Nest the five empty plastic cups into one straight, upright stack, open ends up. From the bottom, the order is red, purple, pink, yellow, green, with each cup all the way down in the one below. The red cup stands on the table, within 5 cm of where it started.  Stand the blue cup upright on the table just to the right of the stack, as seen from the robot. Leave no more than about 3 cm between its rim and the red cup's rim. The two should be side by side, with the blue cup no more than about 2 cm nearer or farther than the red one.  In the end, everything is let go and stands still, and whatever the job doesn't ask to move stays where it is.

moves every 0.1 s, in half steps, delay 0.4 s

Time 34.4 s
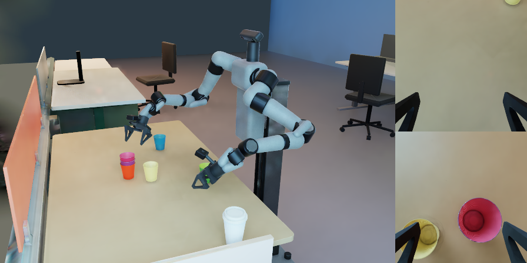C520 R419666666468575443411497546089e503626744 L499674578434567534546500589089e610628605

R531528502
R515512499
R508502501
R502496501
hold
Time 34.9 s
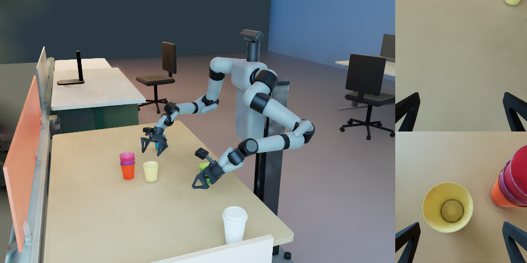C520 R439683671471577444411500546089e517636751 L499674578434567534546500589089e610628605

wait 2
R508512501
R516526501
R516550488
R506564475499500497500
R491548462
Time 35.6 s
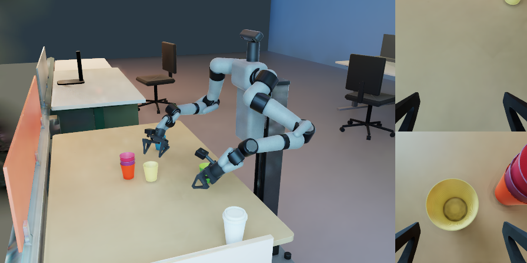C520 R441685671471577444411500546089e519637751 L499674578434567534546500589089e610628605

R482520450
R480500456
R475486467
R486492485499500502495
R496498492500500500495
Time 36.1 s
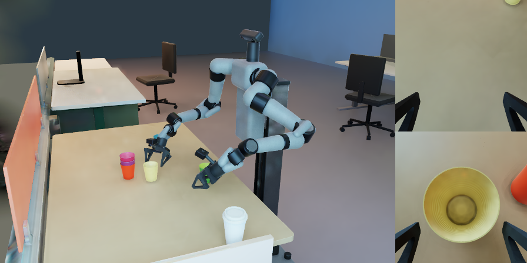C520 R443698666472578444411501546089e520639747 L499674578434567534546500589089e610628605

R499498497500500500490
R499498497500500500490
R499498497500500500490
R499498497500500500490
R499498497500500500495
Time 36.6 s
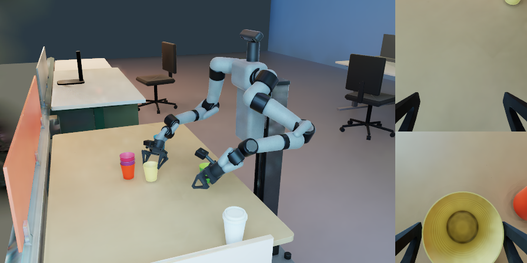C520 R440697661471577443411501546084e518640742 L499674578434567534546500589089e610628605

R498498499500500500495
R498472499500500500495
R500446500500500500505
R498404499
R497384501
